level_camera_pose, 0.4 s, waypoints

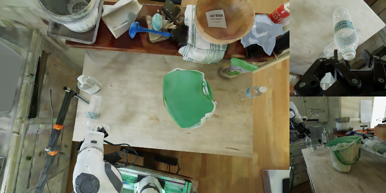R -238 796 -56, -23 91 35, -84 -1 -54, 58. Camera 995, 0 99 14, 100 0 0
R440699236477591535416499446058

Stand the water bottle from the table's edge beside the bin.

R439701238478591536415500447053
